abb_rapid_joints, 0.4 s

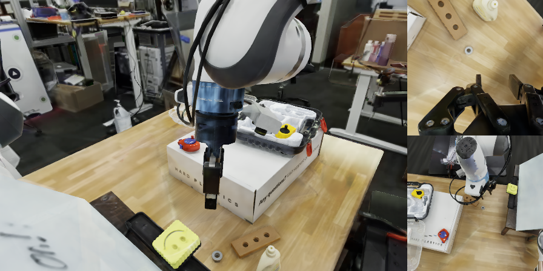R joints 7 5 5 -138 23 140 -33, 469 136 190, -7 25 -97, -43 86 25, 43. Camera 276 455 538, 47 -73 -50, -85 -53 -3
MoveAbsJ [6.7,5.3,4.6,-137.8,23.1,139.8,-33.3], vmax, fine, tool0;
g_MoveTo 42.8;

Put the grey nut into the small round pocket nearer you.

MoveAbsJ [10.9,11.7,3.6,-141.6,8.8,153.4,-15.7], vmax, fine, tool0;
g_MoveTo 42.7;
